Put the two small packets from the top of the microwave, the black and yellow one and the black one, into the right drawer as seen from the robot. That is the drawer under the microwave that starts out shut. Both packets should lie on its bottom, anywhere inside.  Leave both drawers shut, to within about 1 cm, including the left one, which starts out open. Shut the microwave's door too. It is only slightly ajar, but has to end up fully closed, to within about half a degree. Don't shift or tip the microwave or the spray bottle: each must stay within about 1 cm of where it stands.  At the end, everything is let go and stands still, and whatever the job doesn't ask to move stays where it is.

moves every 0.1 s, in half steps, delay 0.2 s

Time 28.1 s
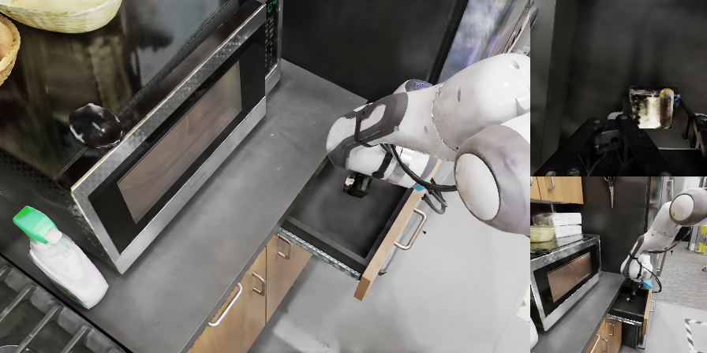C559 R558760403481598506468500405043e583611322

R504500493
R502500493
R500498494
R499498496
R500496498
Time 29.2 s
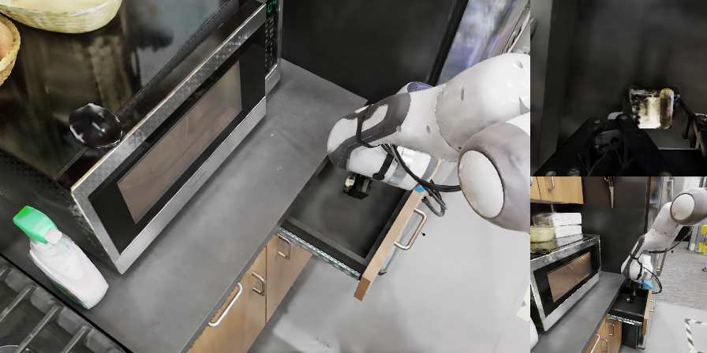C559 R558760402480598507468500405046e584612322

R500496498
hold
hold
hold
hold
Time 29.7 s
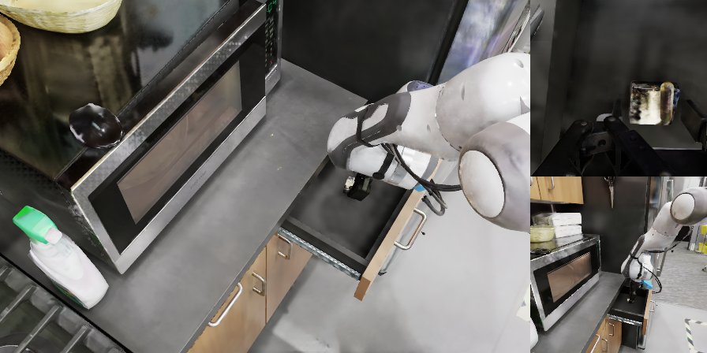C559 R558760402480598507468501405060e584611322

hold
hold
hold
R506472499
R507444496
R513398493
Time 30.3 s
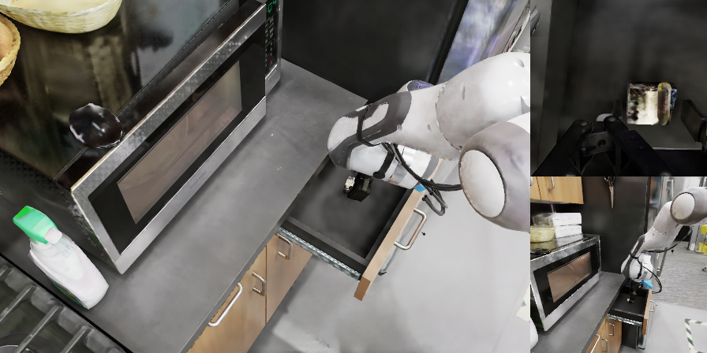C559 R558760402480598506469500405060e584611322

R515362488
R511334479
R507320469
R485322456501506496500
R466328447501510496500
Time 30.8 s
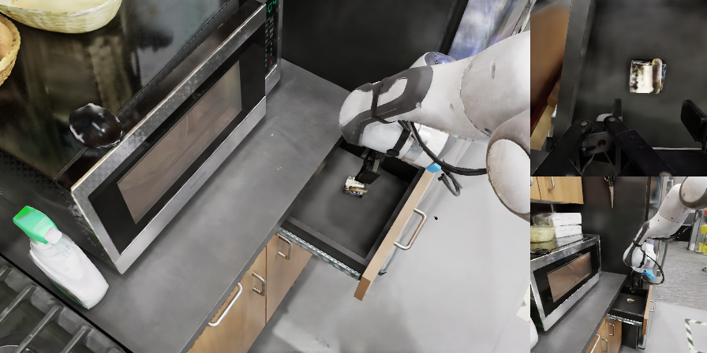C559 R560740403478597506469499405060e586597315

R438344437501514496500
R418358432501518498500
R404372432501522498500
R396380434501524498500
R395384436501524498524
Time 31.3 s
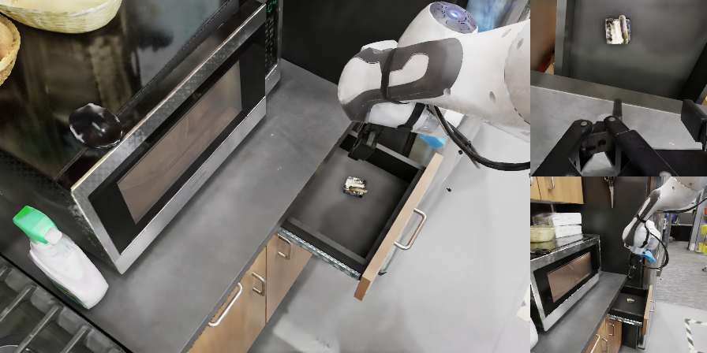C559 R550709395478597508462499407060e586577297

R394384441501524498524
R395382444503524497521
R394382449504526499512
R394382451504526499500
R392382451504526499500
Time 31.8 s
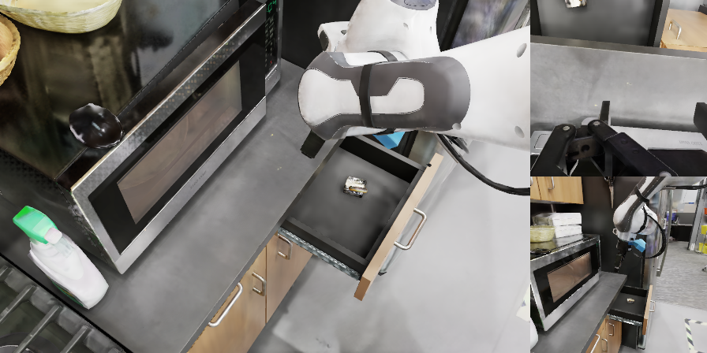C559 R528687382479597511450499414082e586568281

R390380456506526499500
R385378462506526499500
R381378464506526499500
R378380465506526499500
R376380466506526499500
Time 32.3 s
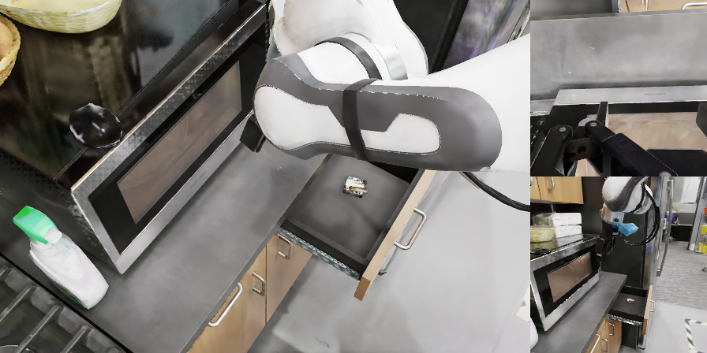C559 R510667371480597514438499421084e589563272

R374380466506526499500
R372382469506526500500
R368384470506526500500
R361410482506524499500
R350438495508520498500
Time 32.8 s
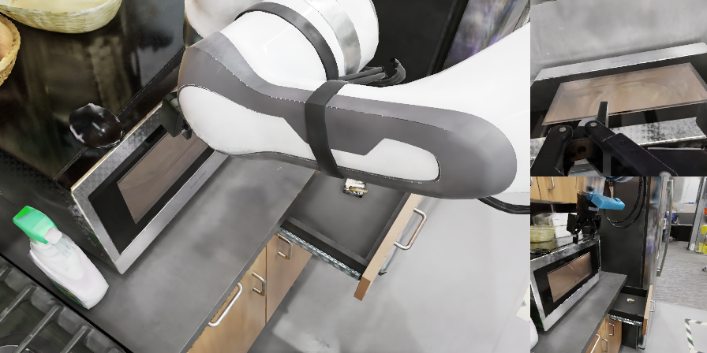C559 R487642359481597517427498432084e587563268

R341484516507516496500
R336520530507510496500
R357536537505508497500
R378538540505506497500
R414524535505506497500
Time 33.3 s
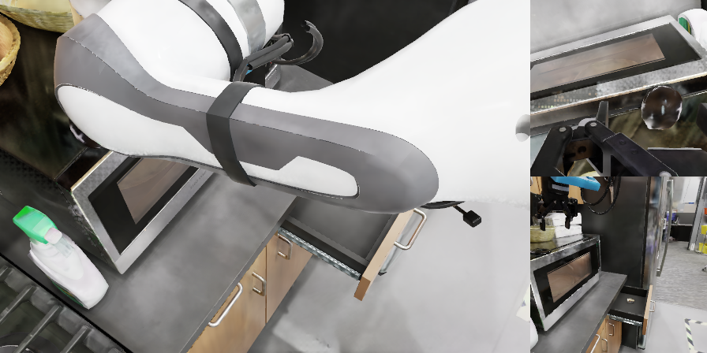C559 R467631353482596519422497438084e577567270

R441510528506504499500
R460500521506504499500
R471496514506504500500
R474498513506504500500
R476502512506504499500
